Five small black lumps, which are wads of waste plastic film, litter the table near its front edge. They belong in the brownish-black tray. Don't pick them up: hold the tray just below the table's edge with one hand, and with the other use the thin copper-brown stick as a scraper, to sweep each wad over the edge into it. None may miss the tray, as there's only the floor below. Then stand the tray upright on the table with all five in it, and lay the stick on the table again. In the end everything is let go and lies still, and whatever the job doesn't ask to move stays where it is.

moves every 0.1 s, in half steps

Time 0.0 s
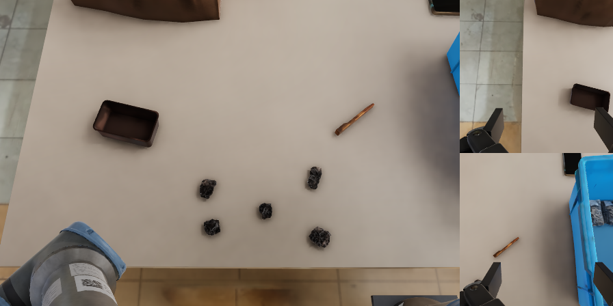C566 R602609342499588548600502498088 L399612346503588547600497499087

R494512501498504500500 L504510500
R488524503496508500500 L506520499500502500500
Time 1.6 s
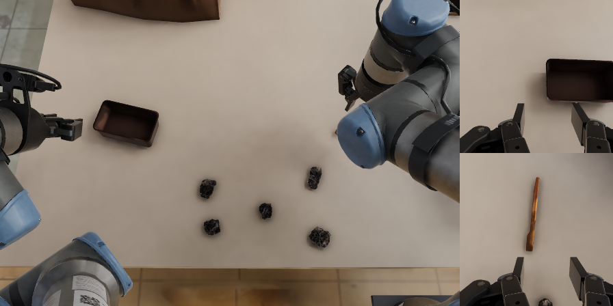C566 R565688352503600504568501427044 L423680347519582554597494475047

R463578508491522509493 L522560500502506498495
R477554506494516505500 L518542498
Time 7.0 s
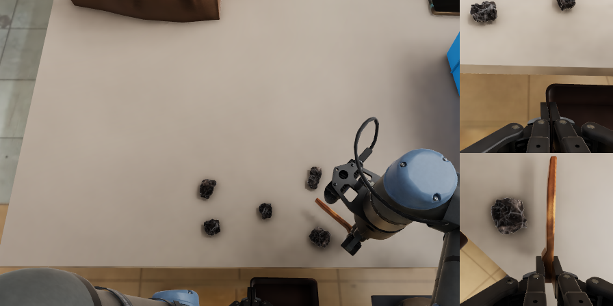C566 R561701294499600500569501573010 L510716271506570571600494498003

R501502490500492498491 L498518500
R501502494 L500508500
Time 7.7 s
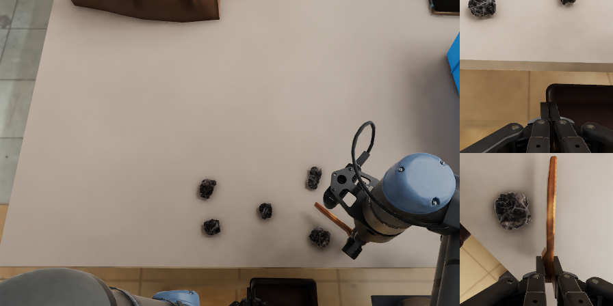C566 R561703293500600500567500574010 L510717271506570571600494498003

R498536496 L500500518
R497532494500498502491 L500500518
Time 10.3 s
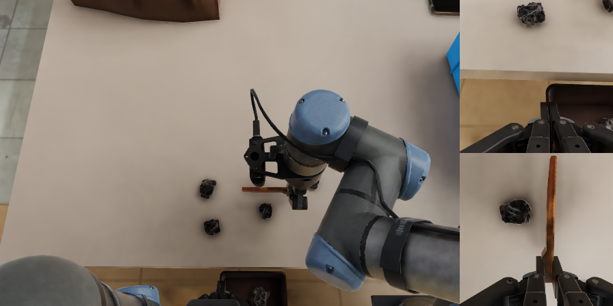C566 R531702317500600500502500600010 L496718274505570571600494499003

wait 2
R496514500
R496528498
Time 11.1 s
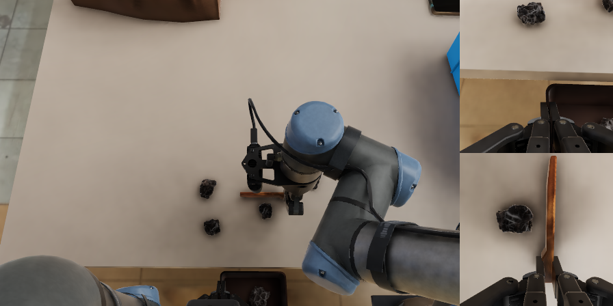C566 R530708315500600500502500600010 L496718274506570571600494499003

R499500406
R497500374
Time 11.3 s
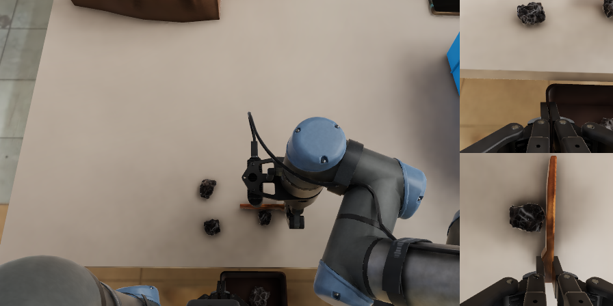C566 R530708310500600500502500600010 L496718274506570571600494499003

R497500348
R497500350
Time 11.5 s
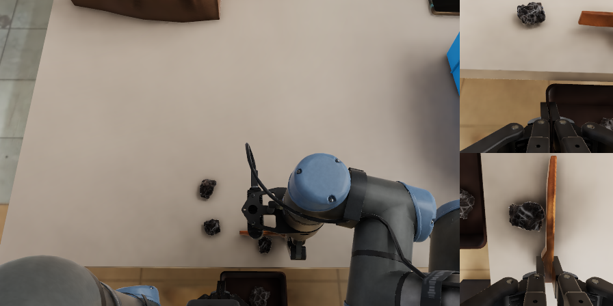C566 R530708293500600500502500600010 L496718274506570571600494499003

R500500361
R500500377
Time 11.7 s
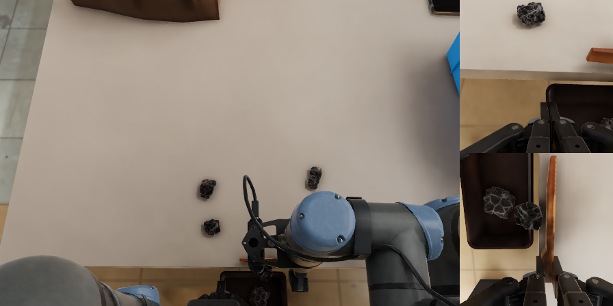C566 R530708280500600499502501600010 L496718274506570571600494499003

R505484433
R508468481
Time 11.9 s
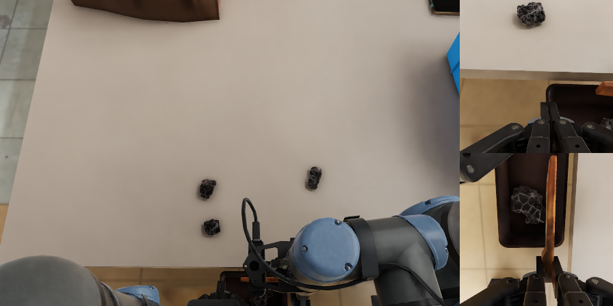C566 R530707274500600499502501600010 L496718274506570571600494499003

R533458547500518500491
R552460577500534500491
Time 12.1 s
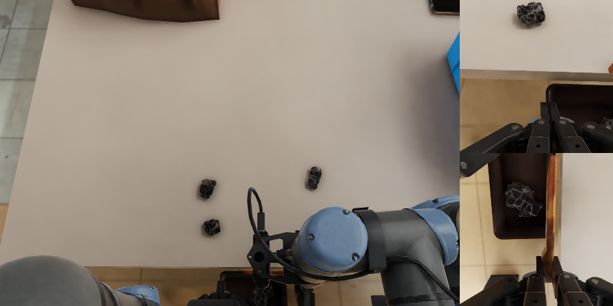C566 R533703278500600500508500600010 L496718274506570571600494499003

R575478609500558500491
R582492618500566500491
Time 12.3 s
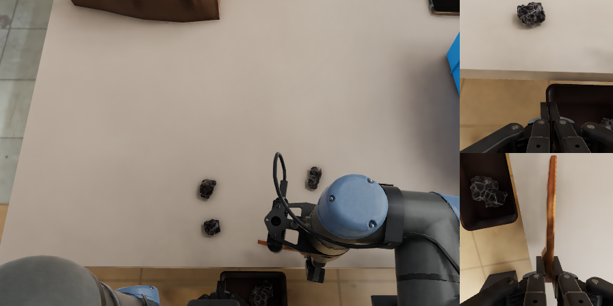C566 R540701288500600500526500597010 L496718274506570571600494499003

R589504626500572500491
R585502626500572500491
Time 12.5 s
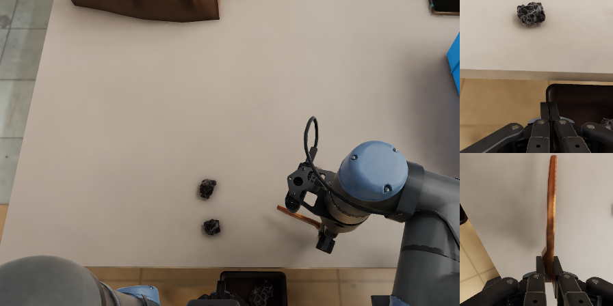C566 R548701300500600500547500588010 L496718274506570571600494499003

R582502620500568500491
R578502617500566500491
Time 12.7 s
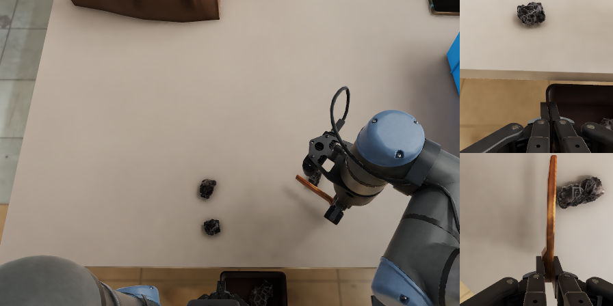C566 R554701308500600500561500579010 L496718274506570571600494499003

R559502585500548500491
R538502559500534500491
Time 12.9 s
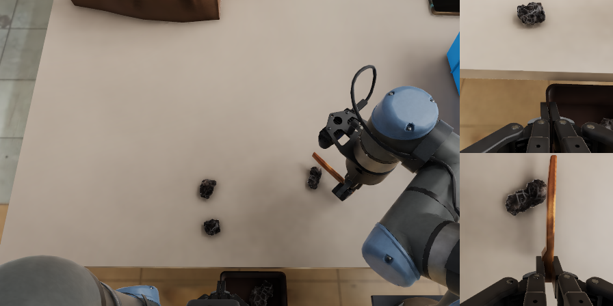C566 R561702319500600500576500565010 L496718274506570571600494499003

R517500524500514500491
R505500514500506500491
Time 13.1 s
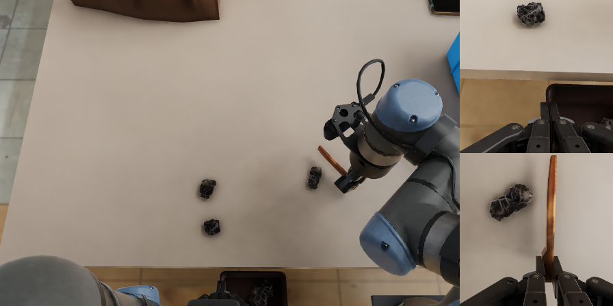C566 R562702321500600500579501562010 L496717274506570571600494499003

hold
hold
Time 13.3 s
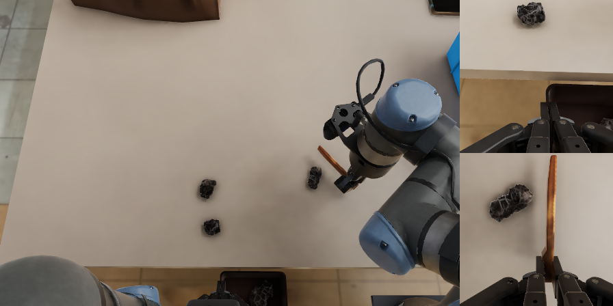C566 R562702321500600499579500562010 L496717274506570571600494499003

hold
hold
R498512498500502500491
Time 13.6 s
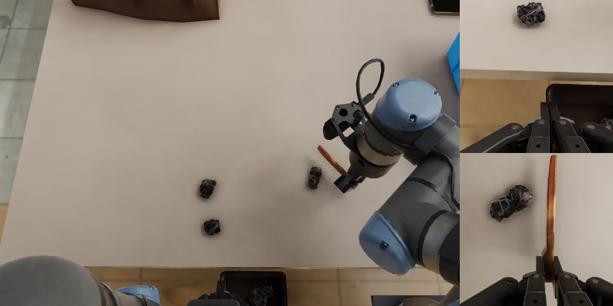C566 R562702321500600500579501562010 L496717274506570571600494499003

R496526496500504500491
R495536492
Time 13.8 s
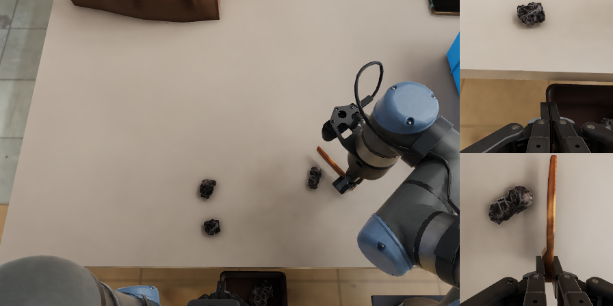C566 R562704321500600500580501560010 L496717274506570571600494499003

R495536492500504500491
R484522483
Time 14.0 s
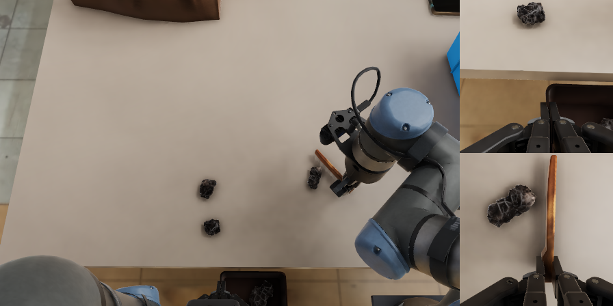C566 R561707320499600500580501560010 L496717274506570571600494499003

R472510477500500500491
R437500452500486500491
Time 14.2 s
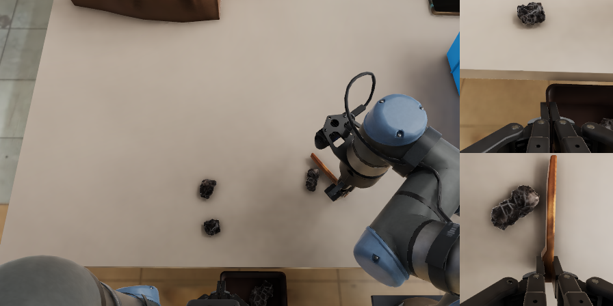C566 R557708318499600500580501560010 L496717274506570571600494499003

R415502434500474498491
R397502414500456498491
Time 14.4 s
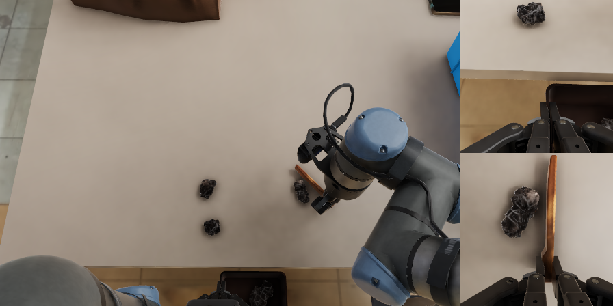C566 R551708313499600500576501565010 L496717274506570571600494499003

R400502409500448498491
R417502412500436500491
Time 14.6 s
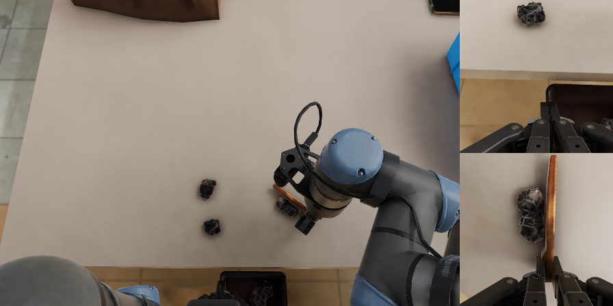C566 R540708303500600500561500579010 L496717274506570571600494499003

R432502418500430500491
R451502431500426498491
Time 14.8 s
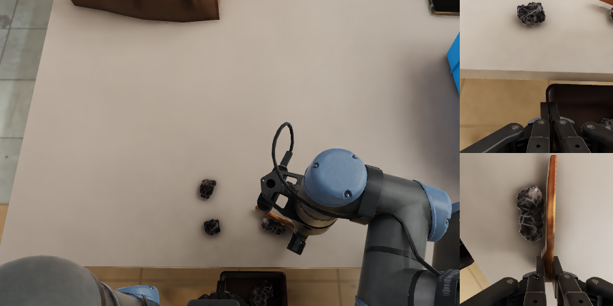C566 R534708296499600500542500591010 L496717274506570571600494499003

R460502438500426498491
R478502436500436498491
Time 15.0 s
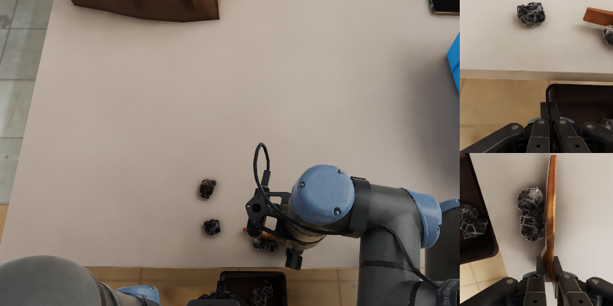C566 R530708291500600500520500598010 L496717274506570571600494499003

R485502427500444500491
R493502412500470500491
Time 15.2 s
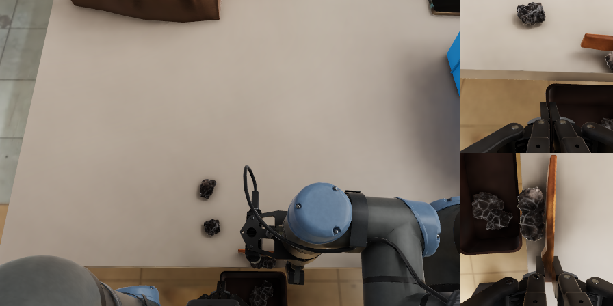C566 R529708284500600500504500600010 L496717274506570571600494499003

R498502404500486498491
R498484442
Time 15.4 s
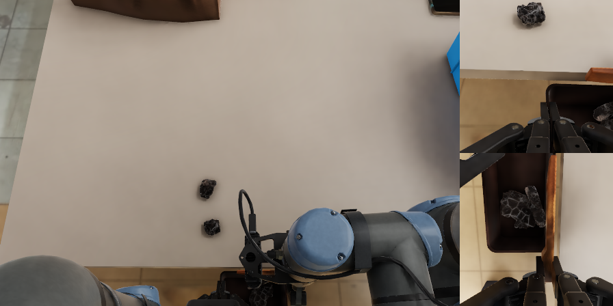C566 R528708275500600500501500600010 L496717274506570571600494499003

R496468484
R471458547 L494500501
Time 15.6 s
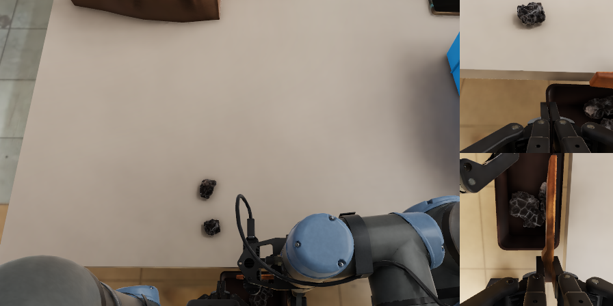C566 R528705275500600500501500600010 L496717274506570571600494499003

R451462575 L488500499
R429482610 L468500497
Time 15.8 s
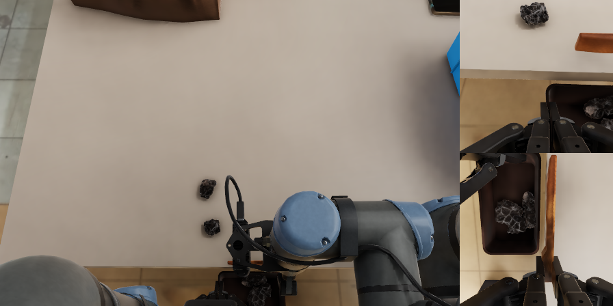C566 R522701283500600500501500600010 L494717274506570571600494499003

R419496619 L453500497
R420508621 L442500500
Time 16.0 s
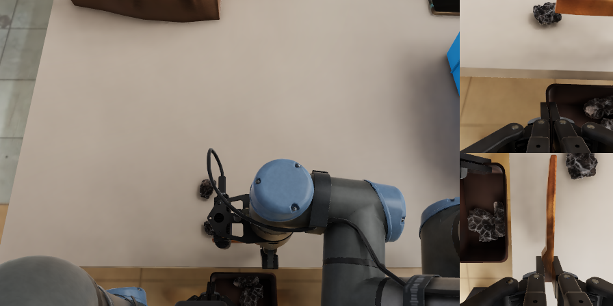C566 R515701294501600500501500600010 L490717274506570571600493499003

R423506614 L442500504
R444504586 L456500504
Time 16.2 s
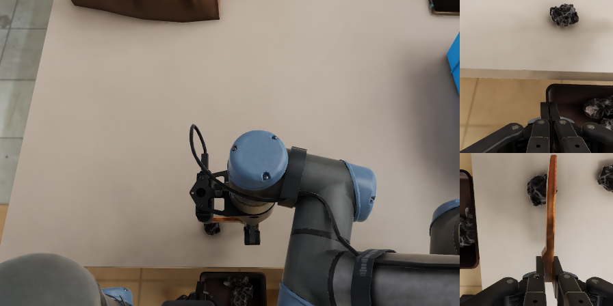C566 R508701304501600500501500600010 L484717274506570571600493499003

R460504560 L470500505
R484502526 L488502503
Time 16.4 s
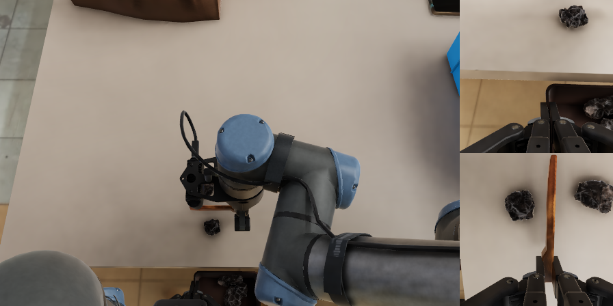C566 R505702309501600500501500600010 L482717275506570571600493499003

R493502511 L494502501
hold
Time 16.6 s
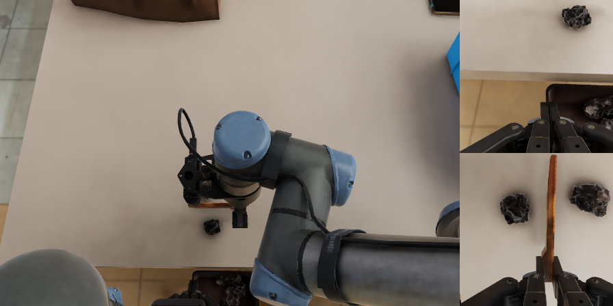C566 R504702309501600500501500600010 L482717275506570571600494499003

hold
hold
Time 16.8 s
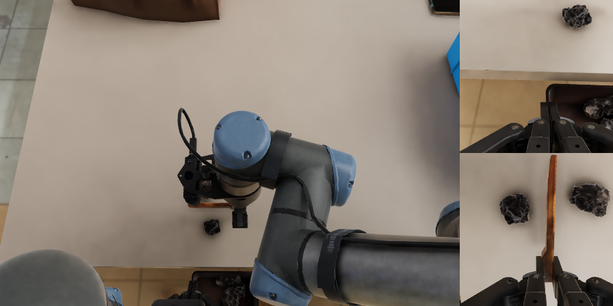C566 R505702309501600500501500600010 L482717274505570571600494499003

hold
R498514498
R496528498
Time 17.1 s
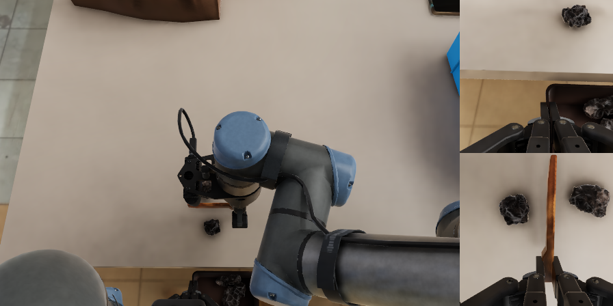C566 R504702309500600500501500600010 L482717274506570571600494499003

R496538496
R498534498
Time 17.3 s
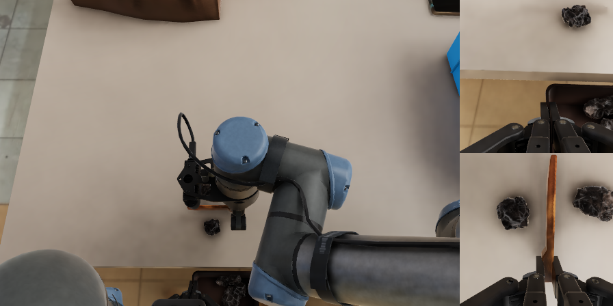C566 R504705309500600500501500600010 L482717274506570571600494499003

R498520482
R501510468
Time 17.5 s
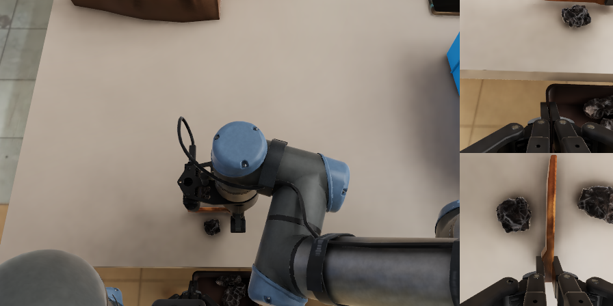C566 R504708308501600500501500600010 L482717274506570571600494499003

R499502428
R498500400
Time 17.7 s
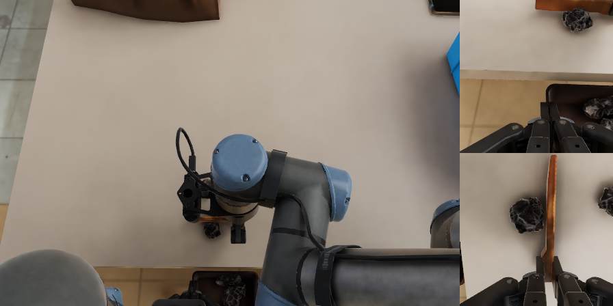C566 R504708301501600500501500600010 L482717274506570571600494499003

R498500376
R499500373
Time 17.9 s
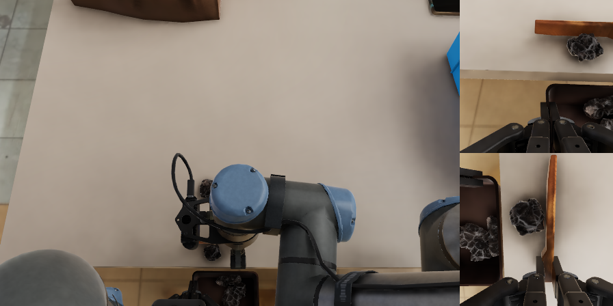C566 R503708290501600500501500600010 L482717274506570571600494499003

R499500386
R498500398
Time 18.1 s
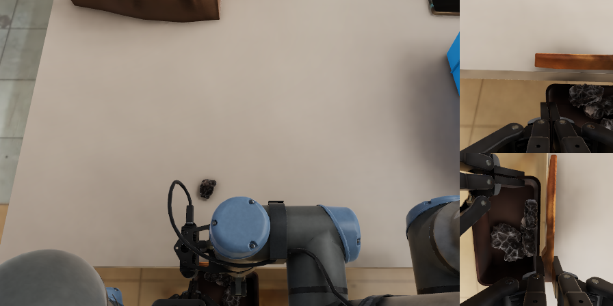C566 R503708281500600500501500600010 L482717274506570571600494499003

R499484448
R501468488
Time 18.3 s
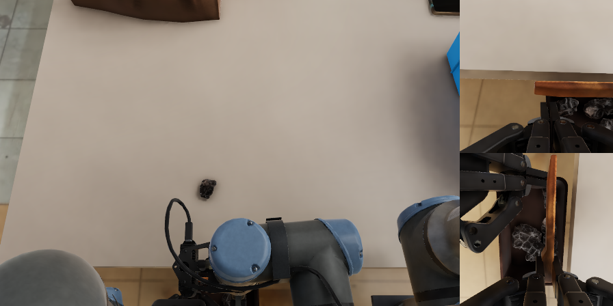C566 R503706275500600500501500600010 L482717274506570571600494499003

R500458556 L498500500
R495460591 L496500500
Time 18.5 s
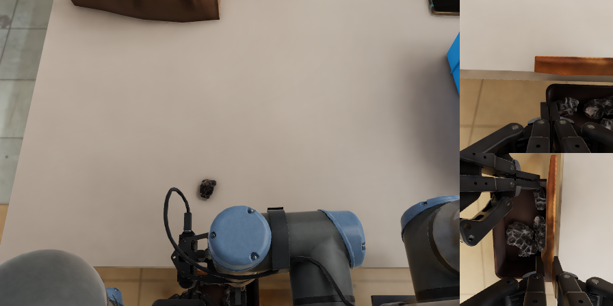C566 R503703280500600500501500600010 L482717274506570571600493499003

R493478631 L492500501
R492494643500498500491 L488500501
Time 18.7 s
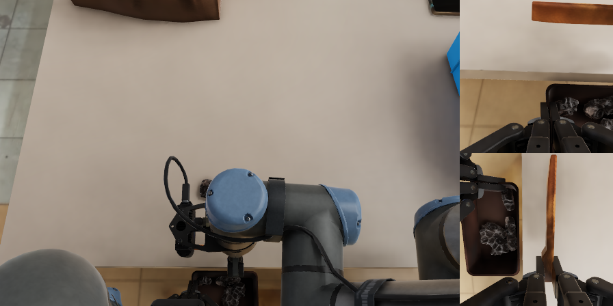C566 R502700292500600500501500600010 L481717275506570571600493499003

R493506653 L484500502
R491504654 L480500500
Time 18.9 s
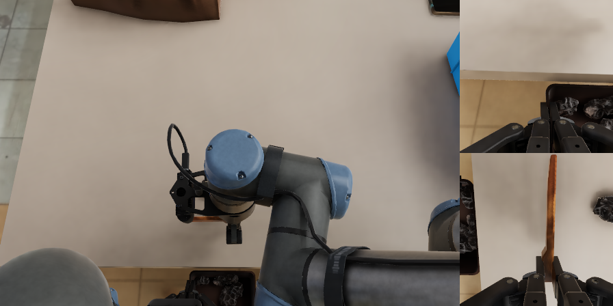C566 R501701306500600500500500600010 L480717275506570571600493499003

R491504648500498500491 L482502500
R492506641 L484502500
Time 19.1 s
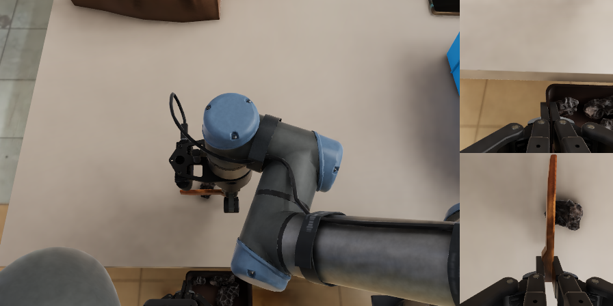C566 R500701319500600500500500600010 L479717275506570571600493499003

R496506603 L490500501
R499504570 L490500501
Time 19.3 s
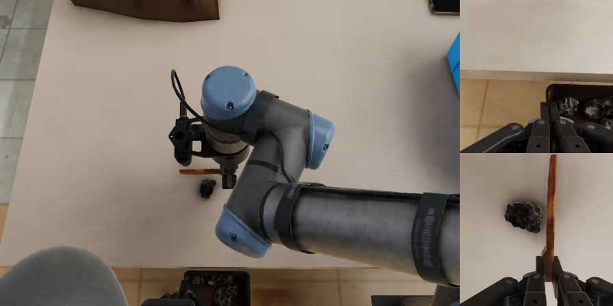C566 R500702328500600500499500600010 L478717275506570571600493499003

R501502528 L496500500
R499502512
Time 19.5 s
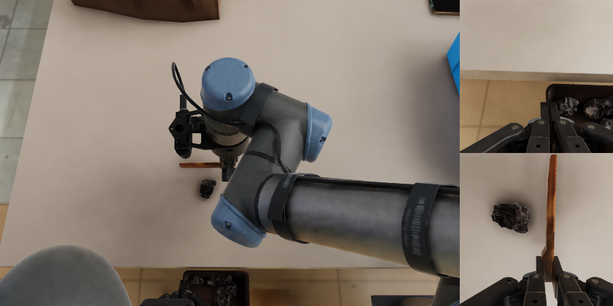C566 R500702331500600500499500600010 L477717275506570571600493499003

hold
hold
